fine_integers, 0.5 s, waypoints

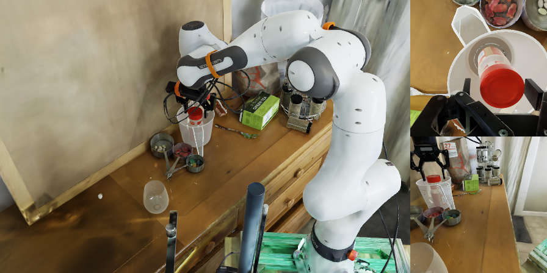R 432 415 123, 0 -1 -100, 31 95 0, 70. Camera -651 330 1091, 71 3 -71, 5 -100 0
43233,41544,12338,4909,31009,-79,7020

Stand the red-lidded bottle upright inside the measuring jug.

43301,41680,17273,4933,31040,-58,6944
